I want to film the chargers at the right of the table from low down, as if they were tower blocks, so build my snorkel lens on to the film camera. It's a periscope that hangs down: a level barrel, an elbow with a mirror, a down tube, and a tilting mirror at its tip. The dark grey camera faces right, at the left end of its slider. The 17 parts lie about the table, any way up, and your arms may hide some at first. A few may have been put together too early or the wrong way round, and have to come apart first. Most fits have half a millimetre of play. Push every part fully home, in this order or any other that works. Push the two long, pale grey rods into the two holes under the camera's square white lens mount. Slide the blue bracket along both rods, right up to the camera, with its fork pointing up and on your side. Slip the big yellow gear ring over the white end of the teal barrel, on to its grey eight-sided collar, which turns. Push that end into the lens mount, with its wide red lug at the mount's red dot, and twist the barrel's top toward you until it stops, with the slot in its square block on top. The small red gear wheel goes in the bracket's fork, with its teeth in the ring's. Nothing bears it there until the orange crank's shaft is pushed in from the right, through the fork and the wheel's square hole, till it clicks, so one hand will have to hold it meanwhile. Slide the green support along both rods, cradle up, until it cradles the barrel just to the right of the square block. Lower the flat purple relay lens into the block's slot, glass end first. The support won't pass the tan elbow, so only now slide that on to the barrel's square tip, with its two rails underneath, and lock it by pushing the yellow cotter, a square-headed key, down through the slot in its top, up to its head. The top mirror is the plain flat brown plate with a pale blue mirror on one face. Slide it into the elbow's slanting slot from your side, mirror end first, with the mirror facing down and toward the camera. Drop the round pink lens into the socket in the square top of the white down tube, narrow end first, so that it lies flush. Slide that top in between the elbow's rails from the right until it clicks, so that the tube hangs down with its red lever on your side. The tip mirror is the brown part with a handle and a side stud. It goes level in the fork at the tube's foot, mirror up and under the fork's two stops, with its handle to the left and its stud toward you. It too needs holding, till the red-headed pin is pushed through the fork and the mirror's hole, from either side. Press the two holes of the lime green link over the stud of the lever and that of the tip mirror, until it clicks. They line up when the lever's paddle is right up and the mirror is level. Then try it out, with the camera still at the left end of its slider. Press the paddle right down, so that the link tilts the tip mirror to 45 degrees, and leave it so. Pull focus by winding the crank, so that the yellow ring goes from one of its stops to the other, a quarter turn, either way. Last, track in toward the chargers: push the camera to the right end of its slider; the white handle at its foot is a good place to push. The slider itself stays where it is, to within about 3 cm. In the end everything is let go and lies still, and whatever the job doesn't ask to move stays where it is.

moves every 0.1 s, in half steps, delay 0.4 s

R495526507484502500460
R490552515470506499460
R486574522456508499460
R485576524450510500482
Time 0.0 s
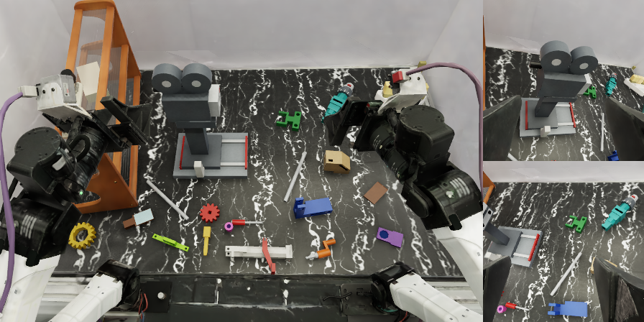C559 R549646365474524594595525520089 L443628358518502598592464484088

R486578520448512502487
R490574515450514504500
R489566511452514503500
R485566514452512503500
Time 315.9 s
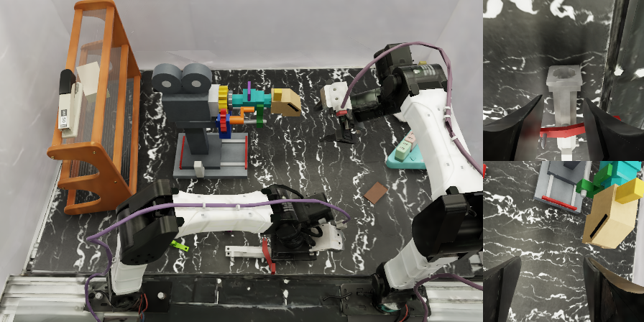C559 R536666374416553511487460591067 L520723321526597501497501400040

hold
hold
hold
L502496500
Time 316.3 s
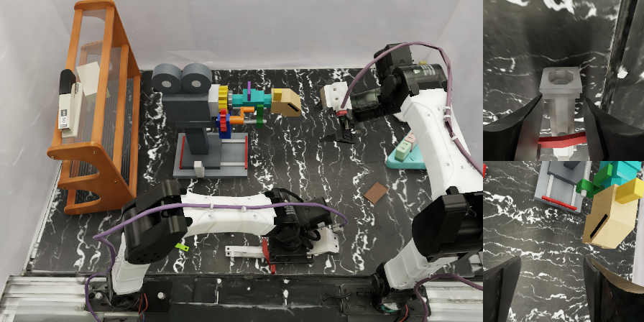C559 R536666374416553511487460591067 L517728320521598499499500400040

L504496500
L504496500
L504494500
L504494502
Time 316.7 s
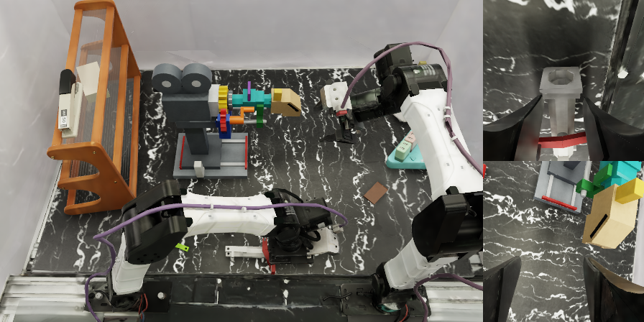C559 R536666374416553511487460591067 L517728320521598500499500400040

L502496502
L502496502
L502496502
L502496502
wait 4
L500502500502500498461
L500502500502500498461
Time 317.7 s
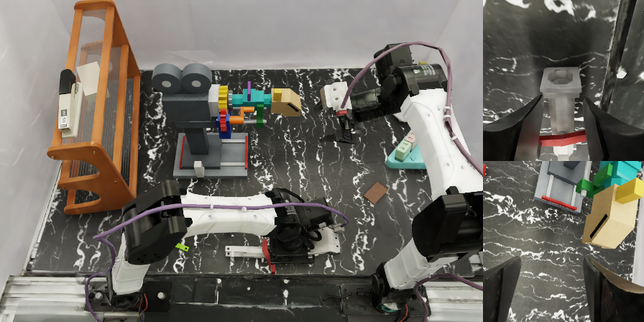C559 R536666374416553511487460591067 L518727320521598500499500400040

L500502500502500498475
L500502500502500498475
L500502500502500500475
hold
hold
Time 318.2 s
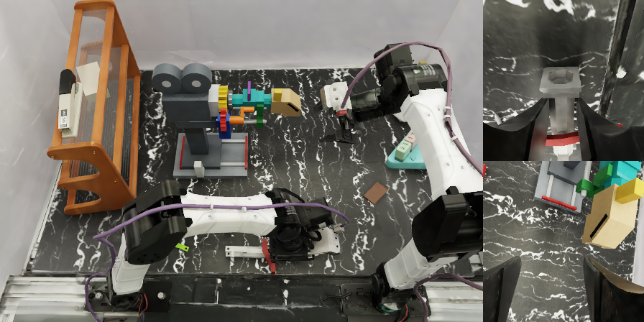C559 R536666374416553511487460591067 L518727320521598500499500400026

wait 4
L500486500
L498472500
L498442500
L498412500
L500412500
L481404510507492491490
L453406515513484488490
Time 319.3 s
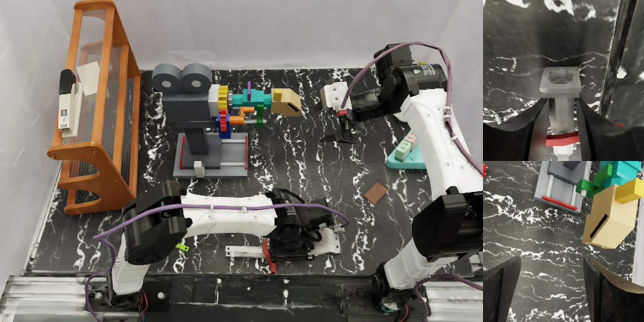C559 R536666374416553511487460591067 L518727320521598500498501400026

L432404522517478488490
L425406527519472488490
L425412531521470488490
L423424535519468490490
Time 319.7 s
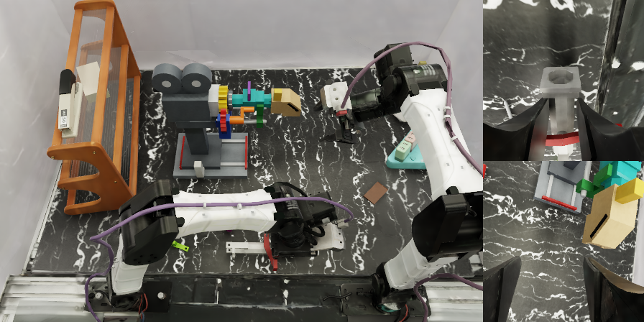C559 R536666374416553511487460591067 L518719320523597502499502400026

L420428537519466492490
L420426537521466490490
L421428535521468490490
L419426533521468490490
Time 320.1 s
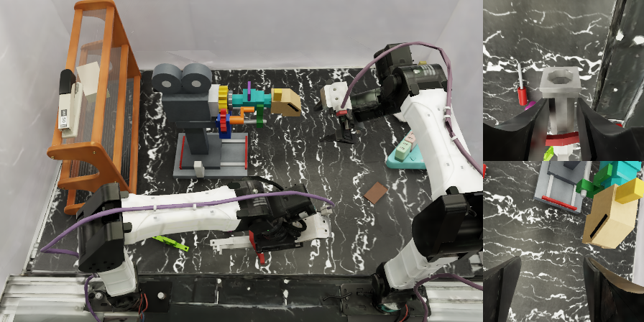C559 R536666374416553511487460591067 L511707322530595512508510401026

L419426535521466490490
L419430535521466492490
R485514490497502494477 L417432535521466492490
R469526479493506489477 L415432534521466492490
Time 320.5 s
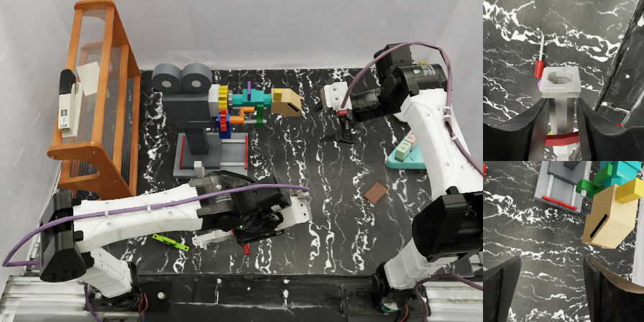C559 R536666374416553511487460591067 L500696326535590527524519405026

R458536470492508483484 L415434534519468492490
R448538468494510479500 L415432534521466492490
R449540474495514476500 L415432534521466492490
R454544481495518474500 L419432533521466492490
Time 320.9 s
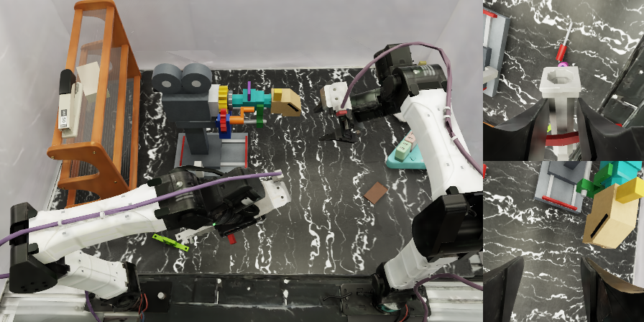C559 R535667374416553510487462591053 L490685330538583540538526411026

R452548483495520474500 L419426535521466490490
R452550485495522472500 L419418535523466487490
R452550483495522474500 L423412535524466485490
R450548484497522474500 L423406535526468483490
